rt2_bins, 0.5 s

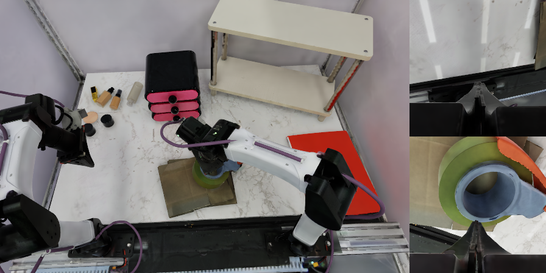R 213 -36 127, 30 13 -95, 50 -87 4, 0. L 213 325 178, 17 -26 -95, 9 -96 28, 0. Camera -101 -35 858, 51 2 -86, 0 -100 -2

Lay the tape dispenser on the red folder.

0 129 141 130 163 123 134 82 128 128 128 128 128 128 255
